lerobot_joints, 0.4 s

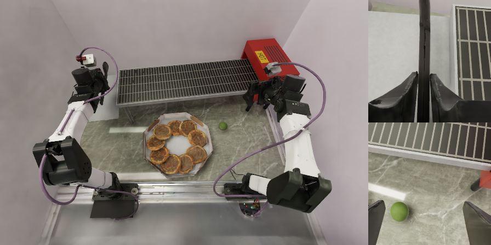R joints -15 71 70 -29 -29 -14, 367 -319 293, 85 28 -44, 31 -95 -1, 80. L joints 9 85 68 -2 1 -4, 464 375 268, 94 13 -33, 17 -98 8, 14. Camera -121 -3 856, 51 -1 -86, -1 -100 1
{"right_j1.pos": -14.5, "right_j2.pos": 70.8, "right_j3.pos": 69.7, "right_j4.pos": -28.8, "right_j5.pos": -28.7, "right_j6.pos": -14.5, "right_grip.pos": 94, "left_j1.pos": 9.1, "left_j2.pos": 85.1, "left_j3.pos": 68.1, "left_j4.pos": -1.6, "left_j5.pos": 1.2, "left_j6.pos": -4.3, "left_grip.pos": 17}

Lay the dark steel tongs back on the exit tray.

{"right_j1.pos": -14.5, "right_j2.pos": 70.8, "right_j3.pos": 69.7, "right_j4.pos": -28.8, "right_j5.pos": -28.7, "right_j6.pos": -14.5, "right_grip.pos": 95, "left_j1.pos": 12.7, "left_j2.pos": 83.0, "left_j3.pos": 63.0, "left_j4.pos": 4.1, "left_j5.pos": 5.4, "left_j6.pos": 0.3, "left_grip.pos": 0}
